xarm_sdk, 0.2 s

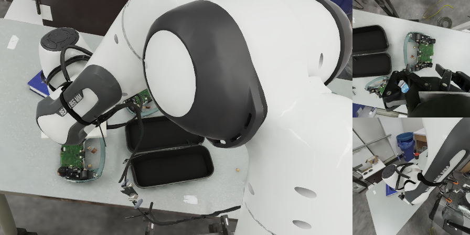R 472 250 90, -1 -4 -100, 0 100 -4, 82. Camera 10 199 888, 52 -23 -82, -13 -97 18
arm.set_servo_cartesian([472.5, 249.9, 89.8, -177.9, -0.3, -179.9])
arm.set_gripper_position(847)

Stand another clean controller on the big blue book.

arm.set_servo_cartesian([454.4, 271.3, 90.9, -177.7, -0.1, -180.0])
arm.set_gripper_position(850)
